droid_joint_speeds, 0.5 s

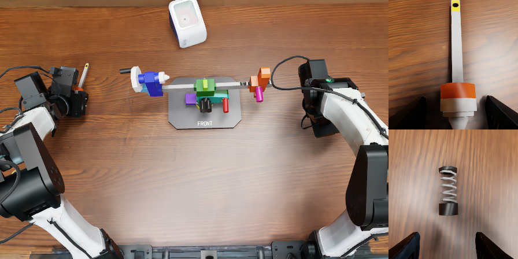R joints 1 105 68 -52 29 85, 334 -325 63, 5 -49 -87, -99 -11 1, 48. L joints 24 117 64 -3 21 27, 451 377 14, 62 -12 -78, -19 -98 0, 52. Camera 49 44 896, 31 -1 -95, -2 -100 0

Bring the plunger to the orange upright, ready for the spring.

[0.00, 0.00, 0.00, 0.00, 0.00, 0.00, 0.50, 0.00, 0.00, 0.00, 0.00, 0.00, 0.00, 0.47]
